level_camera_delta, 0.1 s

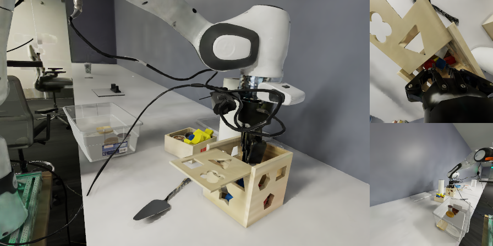R 163 266 492, 0 100 0, 5 0 100, 38. Camera 359, 1 31 95, 100 -5 0

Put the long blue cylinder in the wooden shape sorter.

R498499500500500501501
